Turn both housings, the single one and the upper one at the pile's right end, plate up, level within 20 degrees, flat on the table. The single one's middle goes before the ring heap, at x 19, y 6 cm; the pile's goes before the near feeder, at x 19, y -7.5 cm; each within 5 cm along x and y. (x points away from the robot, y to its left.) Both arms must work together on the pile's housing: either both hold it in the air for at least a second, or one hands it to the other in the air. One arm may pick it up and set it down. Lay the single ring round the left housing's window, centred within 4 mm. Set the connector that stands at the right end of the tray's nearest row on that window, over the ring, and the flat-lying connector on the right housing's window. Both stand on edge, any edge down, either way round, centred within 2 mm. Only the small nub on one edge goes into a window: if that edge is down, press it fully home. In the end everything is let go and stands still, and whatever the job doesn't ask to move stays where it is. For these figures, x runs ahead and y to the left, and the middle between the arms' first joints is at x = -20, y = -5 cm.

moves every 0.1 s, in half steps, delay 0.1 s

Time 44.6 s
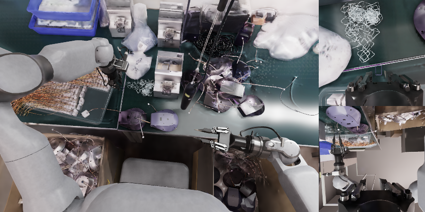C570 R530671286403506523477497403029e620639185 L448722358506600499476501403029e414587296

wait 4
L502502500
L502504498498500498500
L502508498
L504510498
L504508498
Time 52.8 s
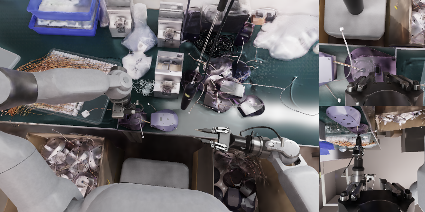C570 R530671286403506523477497403029e620639185 L461716316496600494400496502016e408577287

L500508500
L500506500
hold
hold
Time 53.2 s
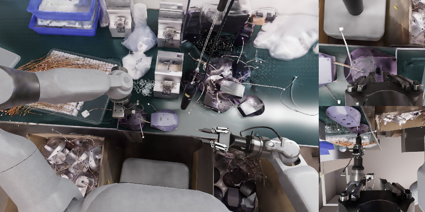C570 R530671286403506523477497403029e620639185 L461717316496600493400496503016e409578288

L500502500500502498514
L500502500500502498506
hold
L504502498
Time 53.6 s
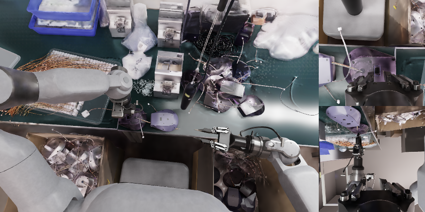C570 R530671286403506523477497403029e620639185 L460717316496600493400496504021e408578288

L504502498
L504502498
L502502498
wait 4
L500494498
L500484498
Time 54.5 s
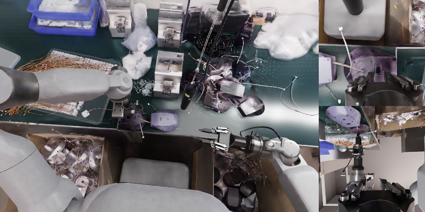C570 R530671286403506523477497403029e620639185 L461717316496600493400497504021e408578287

L496464500
L493448507504500502500
L475454511514500502500
L459464511518502502500e445486454
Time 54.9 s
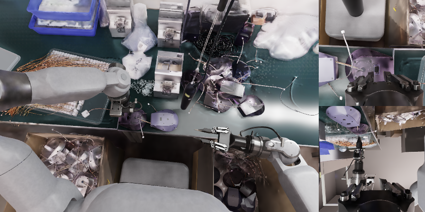C570 R530671286403506523477497403029e620639185 L460711316496600495400496503021e405575283

L438482507523502504500e426498450
L431492510528502503500
L428496502528504503500
L428496504528504503500
